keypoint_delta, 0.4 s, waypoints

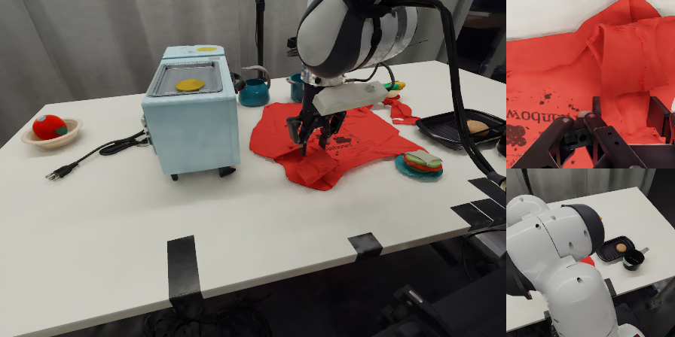R 133 340 503, 0 100 2, -94 1 -35, 51. Camera 391, -2 62 78, 100 3 0

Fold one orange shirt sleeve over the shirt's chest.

R553487540459500489542499499
